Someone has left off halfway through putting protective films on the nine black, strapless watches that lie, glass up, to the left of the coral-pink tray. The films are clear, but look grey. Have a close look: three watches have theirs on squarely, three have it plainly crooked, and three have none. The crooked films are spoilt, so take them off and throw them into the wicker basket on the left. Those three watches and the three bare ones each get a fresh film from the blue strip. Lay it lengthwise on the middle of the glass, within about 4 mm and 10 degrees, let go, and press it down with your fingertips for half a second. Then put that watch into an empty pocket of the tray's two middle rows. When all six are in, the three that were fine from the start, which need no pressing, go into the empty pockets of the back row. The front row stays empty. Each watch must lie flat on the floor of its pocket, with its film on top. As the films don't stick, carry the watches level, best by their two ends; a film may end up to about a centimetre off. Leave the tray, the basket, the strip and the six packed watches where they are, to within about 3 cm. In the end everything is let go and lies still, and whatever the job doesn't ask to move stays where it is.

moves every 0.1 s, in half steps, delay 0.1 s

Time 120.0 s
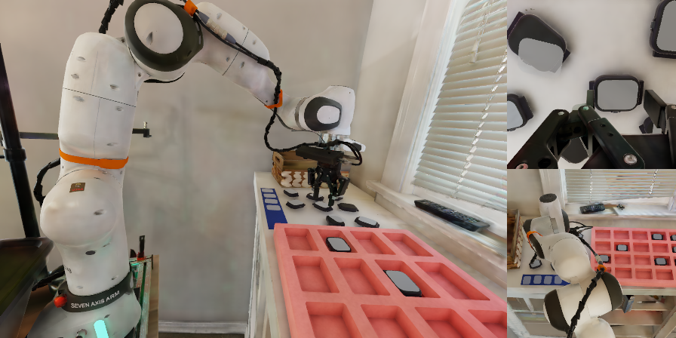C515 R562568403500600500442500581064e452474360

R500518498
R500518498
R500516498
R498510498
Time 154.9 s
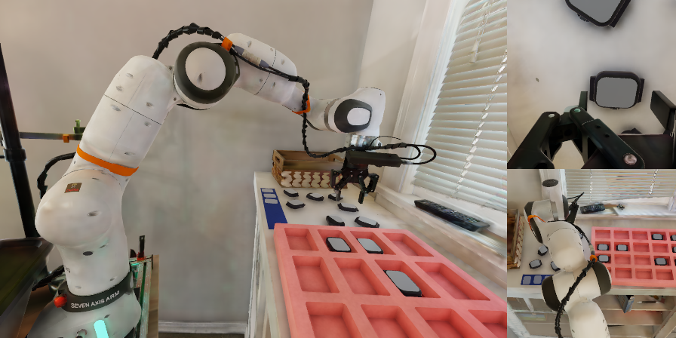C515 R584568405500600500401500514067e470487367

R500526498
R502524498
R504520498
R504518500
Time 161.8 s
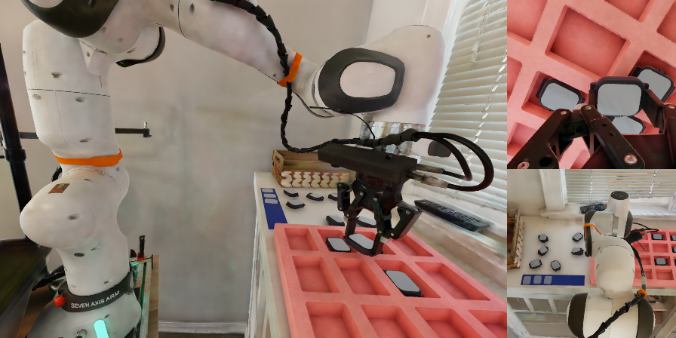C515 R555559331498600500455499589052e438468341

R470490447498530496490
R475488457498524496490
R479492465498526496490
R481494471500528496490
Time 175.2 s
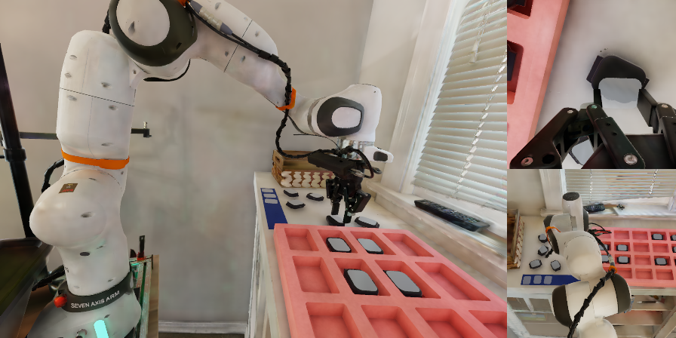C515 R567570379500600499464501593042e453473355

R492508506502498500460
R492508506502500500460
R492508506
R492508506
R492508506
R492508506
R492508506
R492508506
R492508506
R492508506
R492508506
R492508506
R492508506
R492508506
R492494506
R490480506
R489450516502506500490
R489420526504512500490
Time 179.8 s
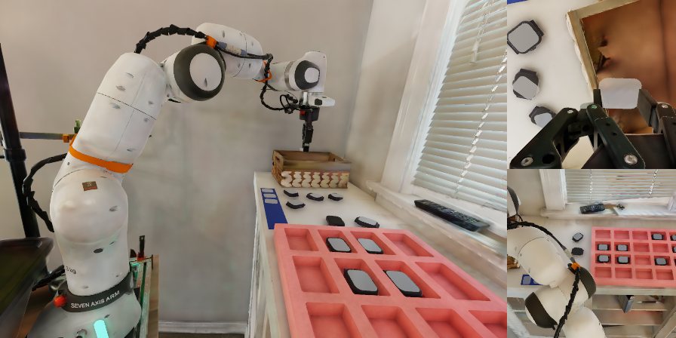C515 R556534461505599512516487598042e460485378

R502504578500522502490
R502502562498520502490
R504526550498520502490
R507548538500522500490
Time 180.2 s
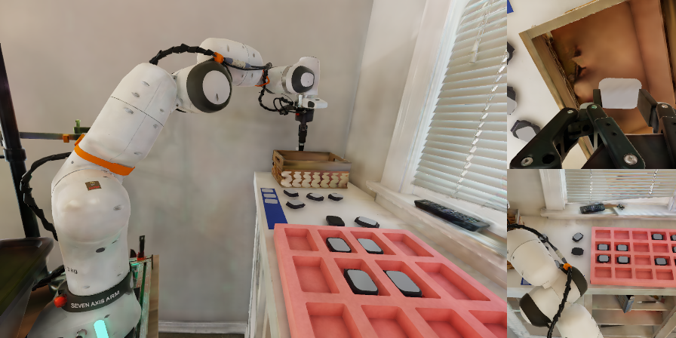C515 R555536471506599513522486597042e462490384

R509566534500524500490
R509578520500526498490
R508580506500526498490
R504572492500526498490
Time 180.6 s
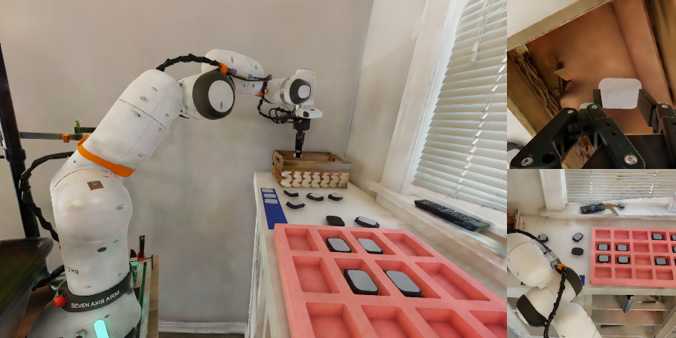C515 R555548479507599514531484594042e463494387

R503546482498520498490
R501534476498520498490
R499522474498520496490
R499518472498520496490
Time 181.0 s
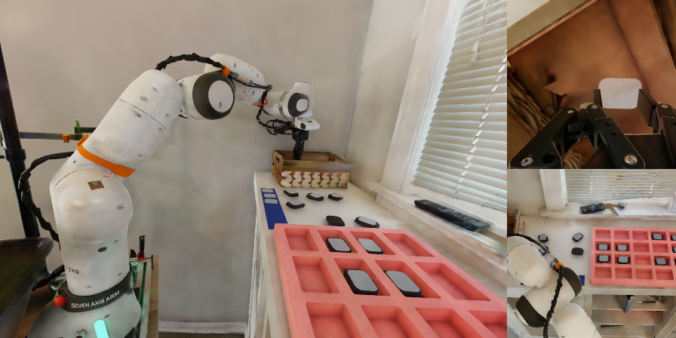C515 R556556480508598515538483591042e463494387

R497516472498518496490
R497510472496516498490
R497508472496518496490
R499506472498520496490
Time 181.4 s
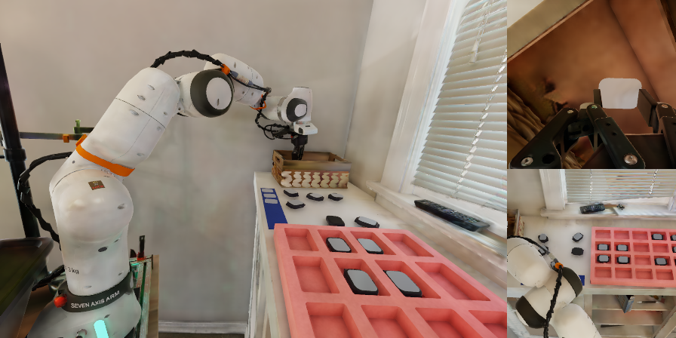C515 R556560480509598516543482588042e462492387

R499508474498522496490
R499504472496520496490
R499502472496518496490
R499498474496518496490
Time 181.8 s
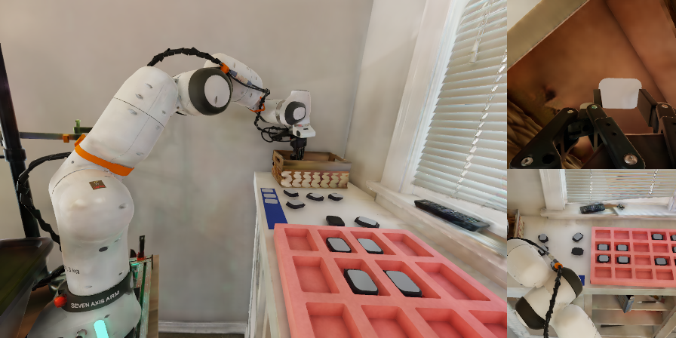C515 R556563480511598516549481585042e461492387

R499494474496514496490
R501492474496510496490
R501490474496508496514
R501490474496508496512
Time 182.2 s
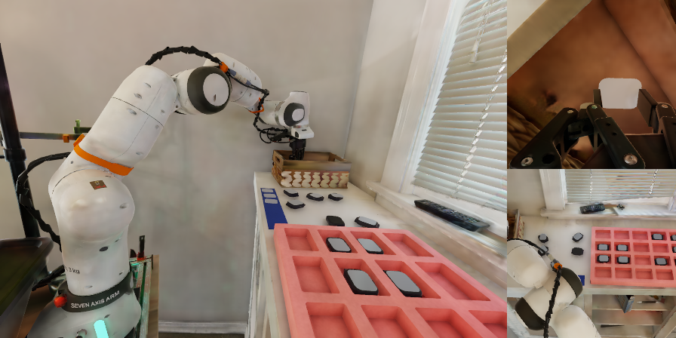C515 R555563480512598516552480583042e460491387

R501490474494508496512
R499490478496506498506
R498492486
R498498492
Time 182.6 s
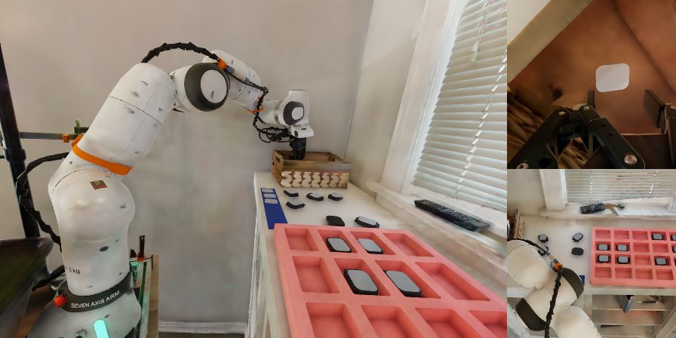C515 R555562477514598514554480582054e459489386

hold
hold
R502502502
R502500504
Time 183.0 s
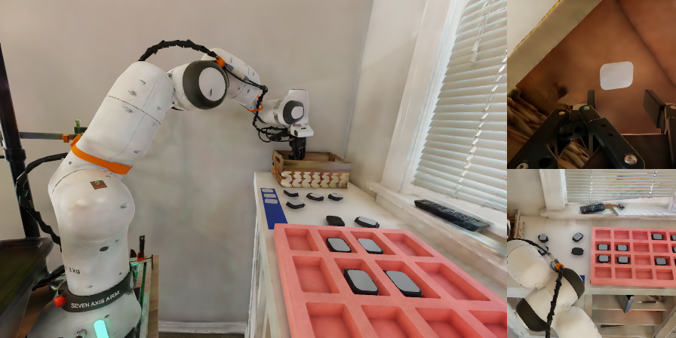C515 R555562476514598514554481582054e459489385

R502500504
R502500504
R504500504
R504500504
R504500504
R504500504
R504500504
R504500504
R504500504
R504500502
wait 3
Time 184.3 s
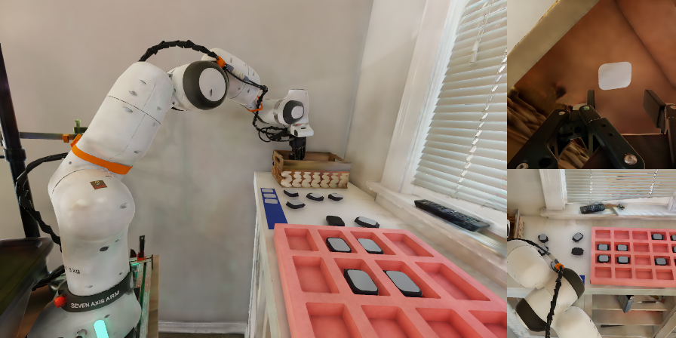C515 R555562477514598514554481582054e459489385

R500482500
R500460498
R498422498
R496392496
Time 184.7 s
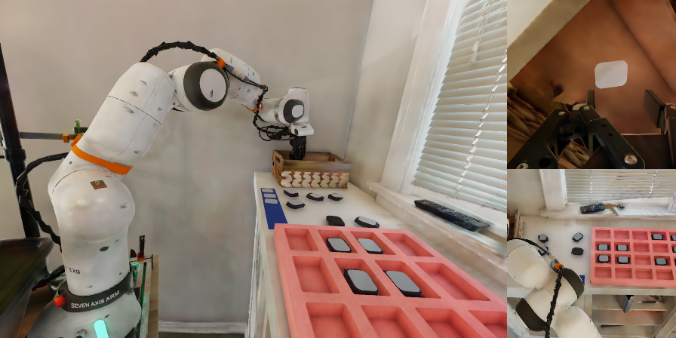C515 R556559477514598514554480582054e459489385

R491370484498506502500
R487358474496514504500
R476390447496518504500
R464422429496520504500
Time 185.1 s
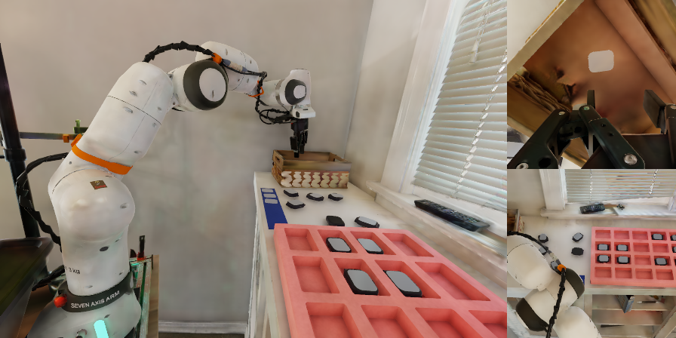C515 R555539475514598513558481579054e458488384

R455454415496522504500
R456480429496516506500
R447494420496516506500
R439502412496518506500
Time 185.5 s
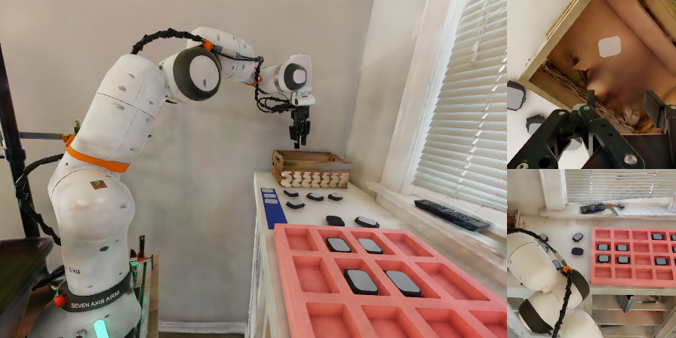C515 R552532467515598511565482574054e454483379

R431506400496520506500
R439504418498514504500
R437504416500514504500
R437504414502516502500
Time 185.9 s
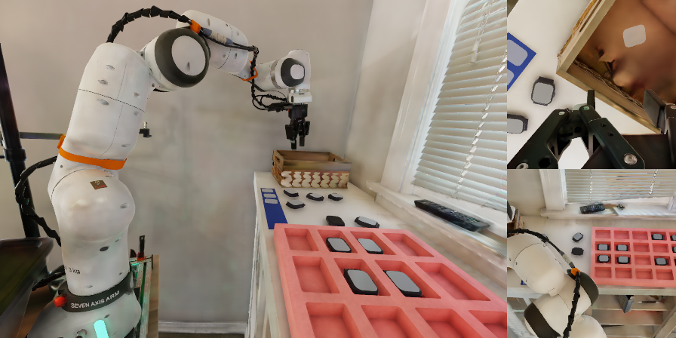C515 R547532456512599507572486568054e449477372

R433506406500518502500
R442506424502514502500
R438506422502514502500
R439506418502516500500
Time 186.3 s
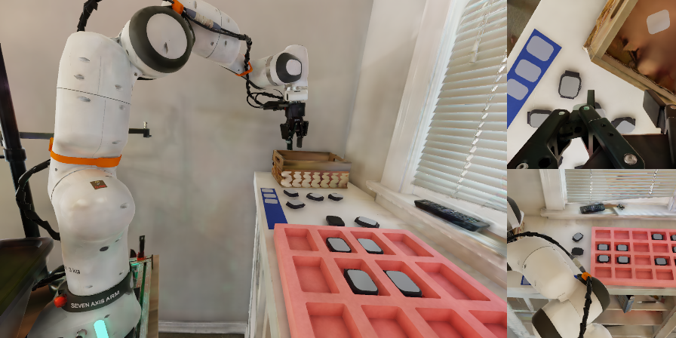C515 R541532445511599505578488562054e442472365

R435508408502518500500
R444506426502514500500
R442506422502514500500
R441506418502516500500
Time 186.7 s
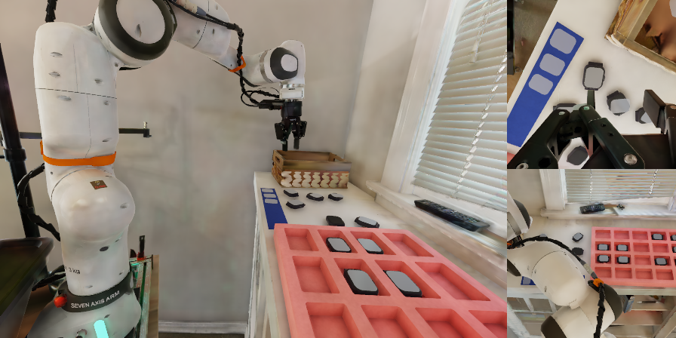C515 R536532435510599503583490555054e436468357

R437508408502518502500
R446508426504514500500
R444514422504514500500
R441522418502516500500
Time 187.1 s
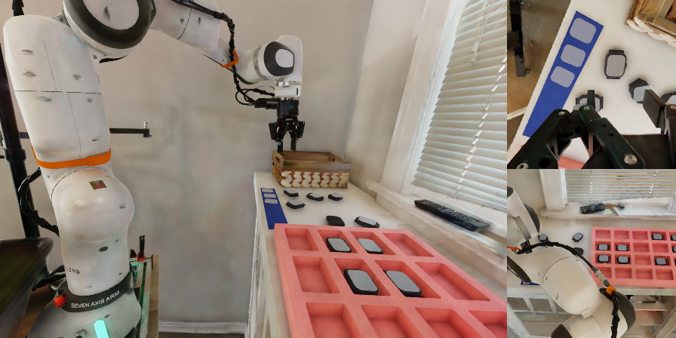C515 R530532425509600502588491548054e430466350

R439528410502518502500
R448524430502514500500
R456546447504514500500
R463568459504516500500
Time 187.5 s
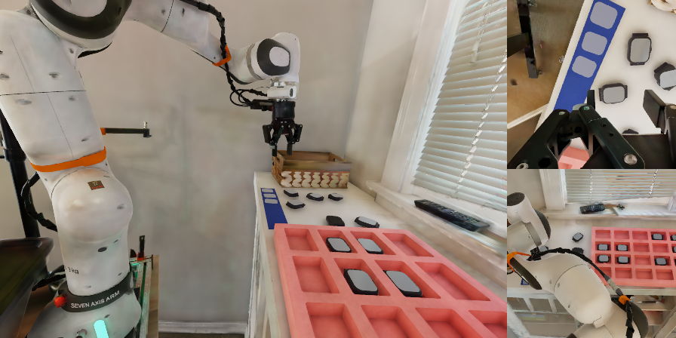C515 R525535415507600500591494540054e425465344

R467588465504518500500
R473600473502520500500
R477604481502520500500
R480602487502520500500
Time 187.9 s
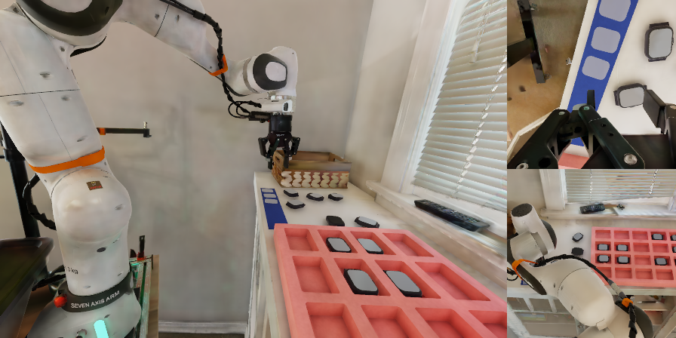C515 R523548411505600499595495531054e423465342

R484576491502516500500
R488570494502516500500
R490562496504518500500
R490560498504518500500
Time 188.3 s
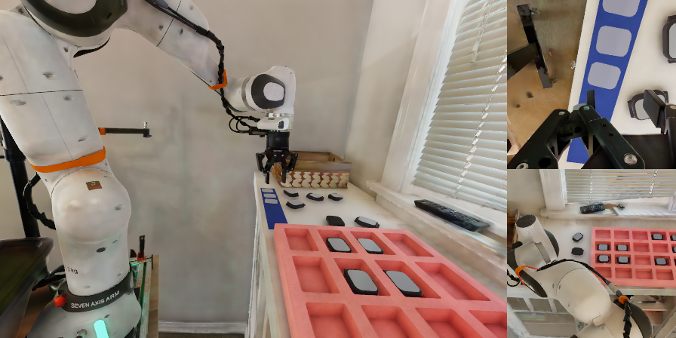C515 R522559410504600498597497522054e424465343

R488548500504514500500
R488542502504516502500
R488536502506518502500
R488532504506518502500
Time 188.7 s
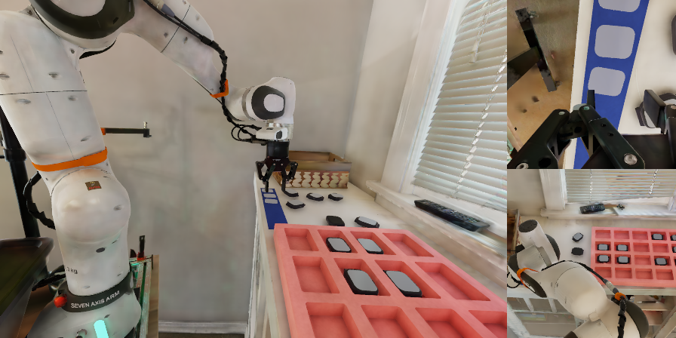C515 R522565409503600497599497515054e426466345

R486530504506516502500
R486528506506518502500
R486526508508522504500
R486524508508522504500
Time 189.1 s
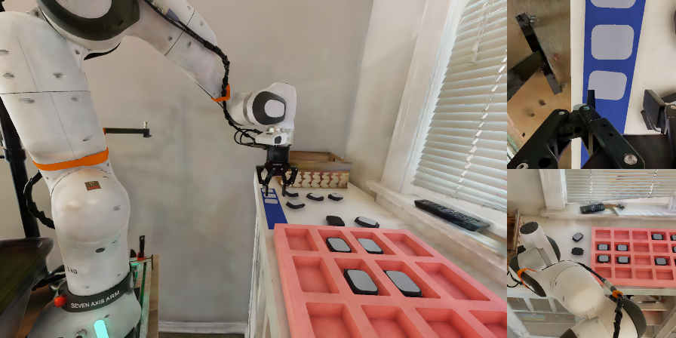C515 R522568409502600497600498508054e427466346

R486522506508520504500
R486518506506518502500
R486514506506512502500
R486510508506508502500
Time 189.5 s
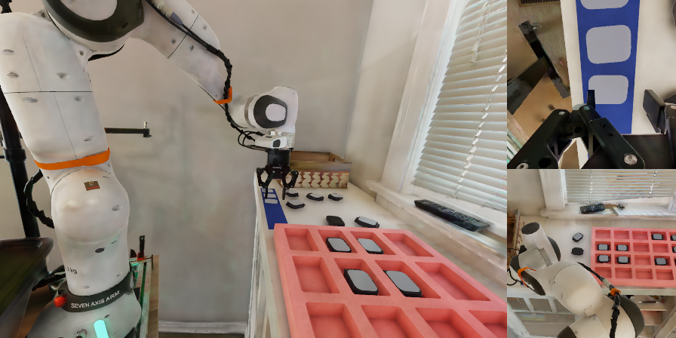C515 R522571409500600497600500498054e428466347

R486506508508504500500
R486506508508504500500
R486504508506502500500
R486504504
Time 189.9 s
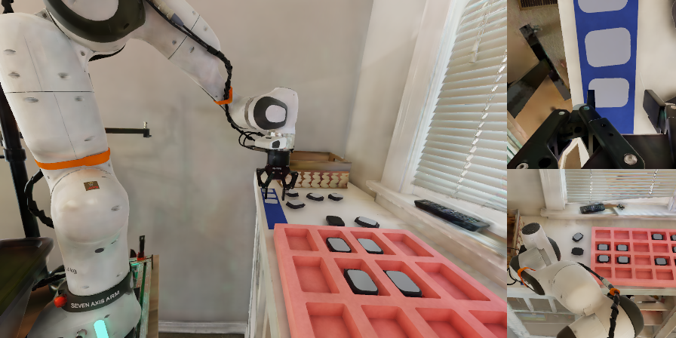C515 R522572410500600498600500496054e428466348

R488500500
R492498498
R494496498
R496494498
